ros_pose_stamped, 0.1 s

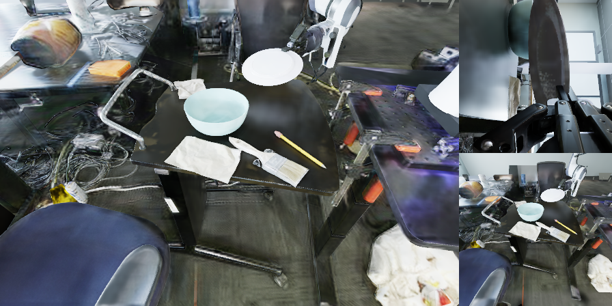R 357 -319 109, 66 75 -2, 2 1 100, 4. Camera 439 463 386, 10 -71 -70, -99 -13 -1
pose: {position: {x: 0.3567, y: -0.3185, z: 0.1094}, orientation: {x: 0.251, y: 0.668, z: 0.656, w: 0.244}}
gripper: {position: 0.0045}

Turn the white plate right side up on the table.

pose: {position: {x: 0.3566, y: -0.3189, z: 0.1074}, orientation: {x: 0.253, y: 0.667, z: 0.658, w: 0.243}}
gripper: {position: 0.0000}
